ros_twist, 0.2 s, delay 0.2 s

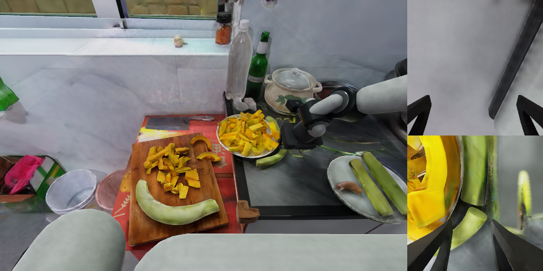R 478 -196 39, 34 12 -93, 8 -99 -9, 39. L 61 380 -385, 0 0 -100, 25 -97 0, 89. Base. Camera 64 61 508, 70 0 -71, 0 -100 0

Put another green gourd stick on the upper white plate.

right_twist: {linear: {x: 0.007, y: -0.003, z: -0.018}, angular: {x: -0.02, y: 0.00, z: 0.00}}
right_gripper: {position: 0.038}
left_twist: {linear: {x: 0.000, y: 0.000, z: 0.000}, angular: {x: 0.00, y: 0.00, z: 0.00}}
left_gripper: {position: 0.089}
cmd_vel: {linear: {x: 0.000, y: 0.000}, angular: {z: 0.00}}
